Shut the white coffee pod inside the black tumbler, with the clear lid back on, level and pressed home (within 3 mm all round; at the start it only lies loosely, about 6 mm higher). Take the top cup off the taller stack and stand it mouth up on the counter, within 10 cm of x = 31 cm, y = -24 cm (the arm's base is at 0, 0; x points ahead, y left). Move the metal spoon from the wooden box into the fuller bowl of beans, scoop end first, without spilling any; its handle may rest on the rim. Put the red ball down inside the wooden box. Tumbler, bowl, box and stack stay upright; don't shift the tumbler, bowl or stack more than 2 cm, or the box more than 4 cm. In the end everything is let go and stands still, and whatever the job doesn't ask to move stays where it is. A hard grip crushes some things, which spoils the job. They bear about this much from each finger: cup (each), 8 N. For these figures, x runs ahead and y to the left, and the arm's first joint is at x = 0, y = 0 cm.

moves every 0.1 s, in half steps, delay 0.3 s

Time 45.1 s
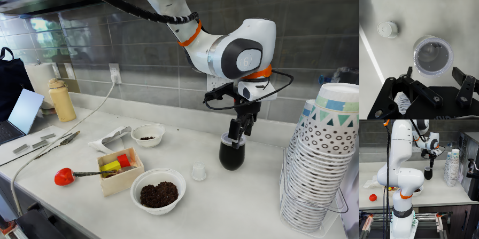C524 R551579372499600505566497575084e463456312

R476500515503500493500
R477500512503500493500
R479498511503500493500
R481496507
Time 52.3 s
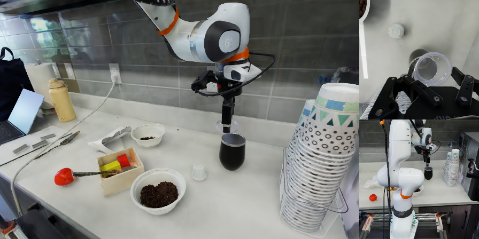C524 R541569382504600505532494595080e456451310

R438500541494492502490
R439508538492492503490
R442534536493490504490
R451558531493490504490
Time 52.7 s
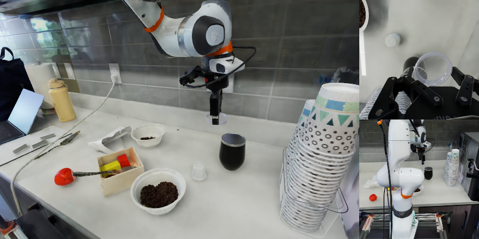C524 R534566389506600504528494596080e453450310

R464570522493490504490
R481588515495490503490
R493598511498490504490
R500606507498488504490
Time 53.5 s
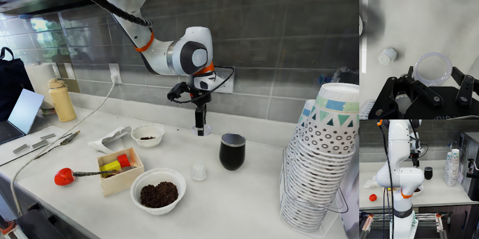C524 R522582396504600499520500598080e454455318

R508570505505488508490
R505556508505490508490
R503548512505492508490
R502540515507494507490
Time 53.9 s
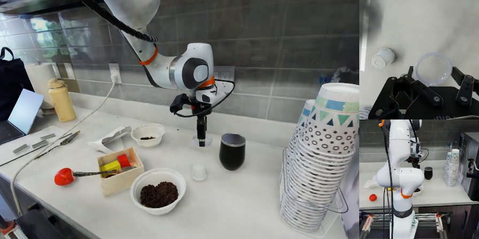C524 R523592395503600497515502599080e458459322

R502534518507494507490
R503532517507494507490
R503530517506496506490
R503530517506496506490
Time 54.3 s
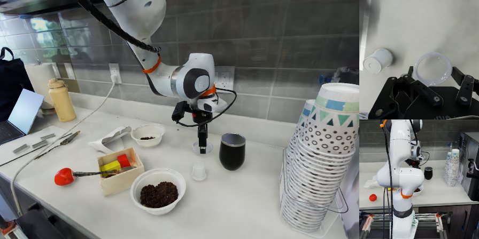C524 R523598394502600497513502599080e460461324

R503530517506496506490
R503528517505496508490
R503522517505496508514
R505516518506496506500
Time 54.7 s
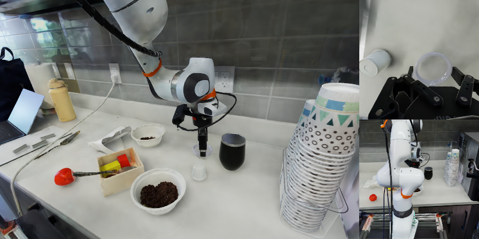C524 R523601394502600498512502599080e461462325

R503512517506498506500
R503510517506498506500
R504510514505498504500
R505508508
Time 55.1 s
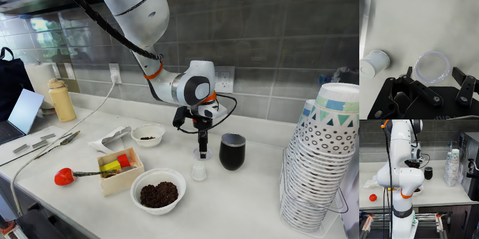C524 R523603394501600498511502599084e462464326

R502508503
R498508501
R498508501
R497508499
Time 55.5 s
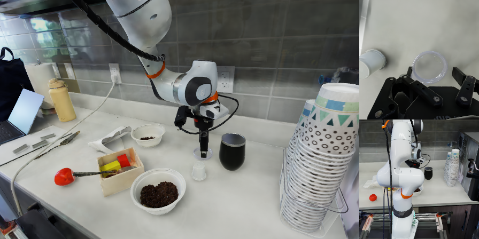C524 R524603396500600500511500599084e463464326

R497508499
R497508499
R497508499
R497508499
R497508499
R497508499
R497508499
R497508499
R497508499
R497508499
R497508499
R497508499
R497508499
R497490499
R496472498498498501500
R494446471497492502500
R491420444492484503500
R484408418492482503474
R479402395491482501474
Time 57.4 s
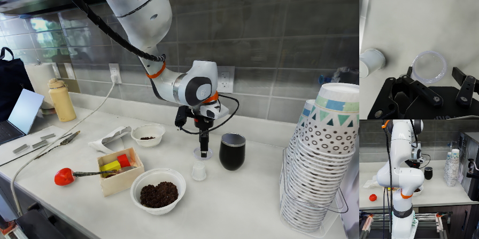C524 R524603396500600500509500600084e463464326

R474414396493484500477
R466434387493486500487
R462452387494488499500
R462464391496490498500
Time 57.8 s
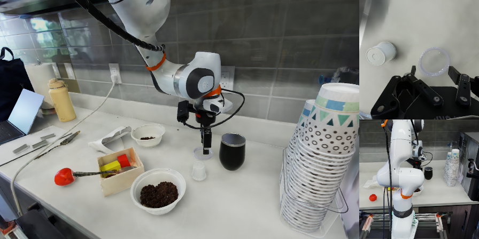C524 R524596391498600500502500600066e461460321

R467470403497490495500
R473472420498492494500
R476474432498494494500
R480474442500494496500
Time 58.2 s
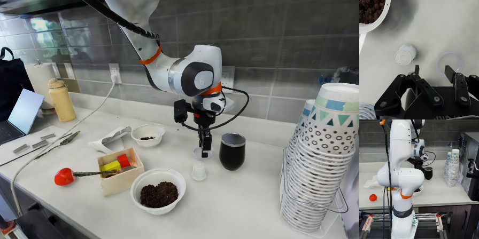C524 R521592379497600499497501600057e457453314

R484476449501496494500
R486476452501496494500
R487478454501496494500
R487478456500496496500
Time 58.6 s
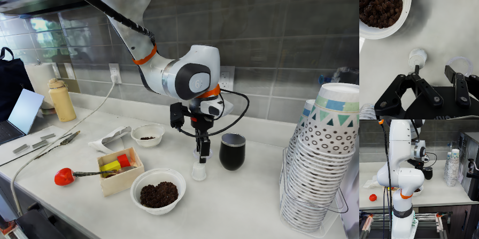C524 R518592372497600499495501600057e455451310

R487478456
R488478463
R490476469
R491476475
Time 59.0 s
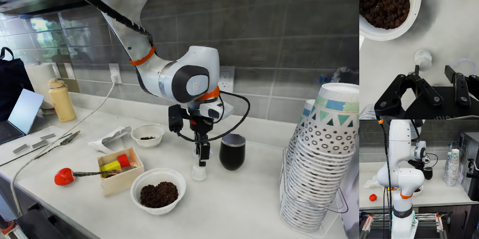C524 R518592369498600500494500600057e454450308

R492476477
R493476478
R493478478
R494478480
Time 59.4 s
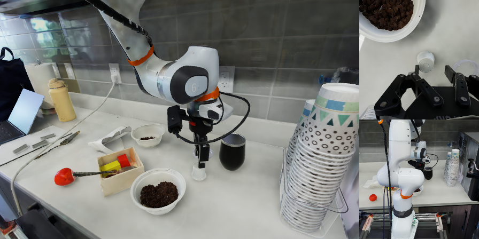C524 R517592367498600500493500600057e454449307

R496482486
R496488493
R497496499
hold
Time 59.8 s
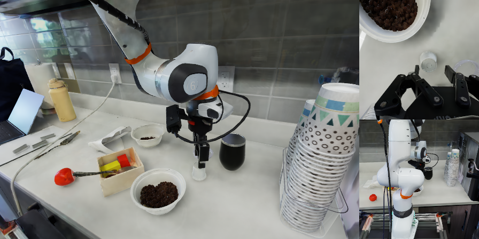C524 R517590365499600500492500600057e452448305

R500506504
R503506505
R503506505
R505506504
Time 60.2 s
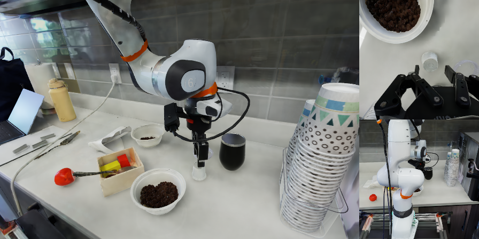C524 R516588364500600500491500600057e451447303

R505506504
R504506502
R505504504
R505504504
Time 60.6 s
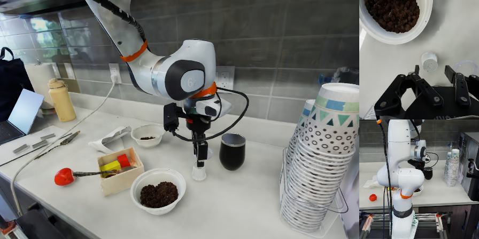C524 R516588364500600500492500600057e451447303

R505502504
R505500504
hold
hold
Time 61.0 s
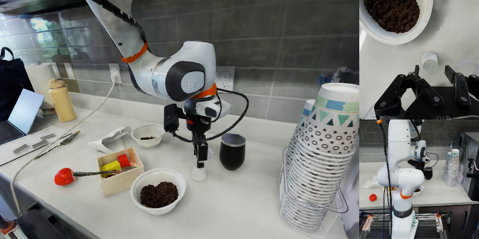C524 R516589364499600499493500600057e451447304

hold
hold
hold
R499512498
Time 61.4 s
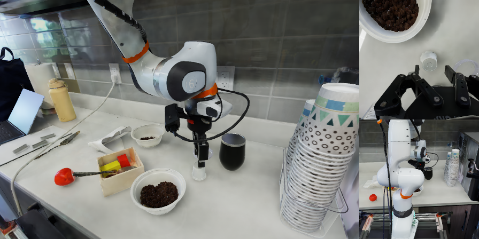C524 R516589365500600500493500600057e452447304

R499522498
R499528498
R499526498
R500524500
R498520501
R499520503
R499520503
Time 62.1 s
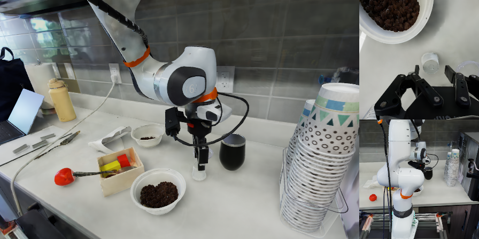C524 R516593364500600499493501600057e453448306

R498520504
R498516504
R498510504
R498504504
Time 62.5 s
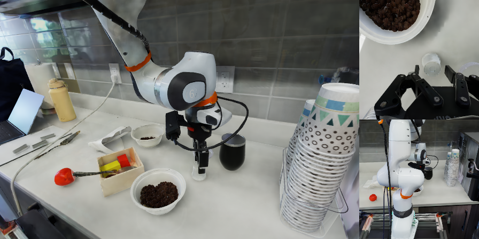C524 R516595364500600499493501600057e454449307

R499502506504500500460
R499500506504500500460
R496500505503500501460
R494502502503500501460
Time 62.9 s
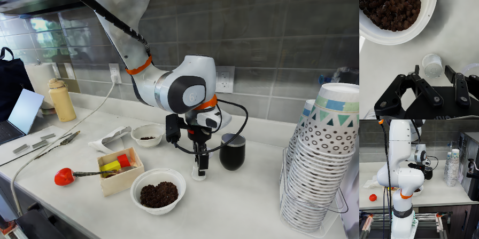C524 R517597364500600498493502600056e455450308

R494502502503500501465
R493502500501500502466
R494502499501500502466
R495502496501498502466
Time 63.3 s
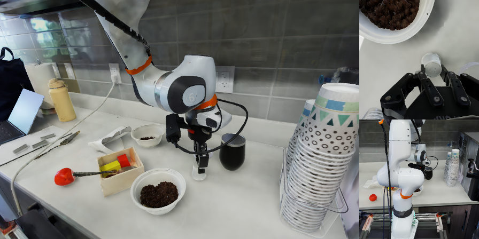C524 R517597364501600499493501600033e455450308

R495502496
R495502496
R495502496
R495502496
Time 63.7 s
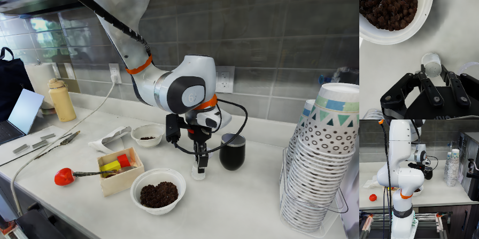C524 R517597365500600500493500600033e455450308

R497502495
R497502495
R497502495
R497502495
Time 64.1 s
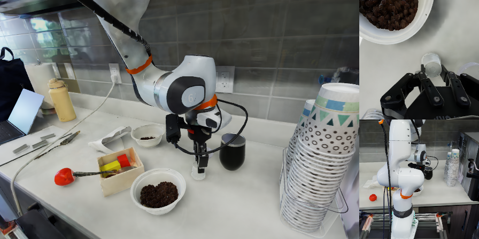C524 R517597365500600500492500600033e455450308

R497502495
R497502495
R498502497
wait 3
R501476497
R501450497
R509410504498498501490
R523370509499494498490
R538338519499492498490
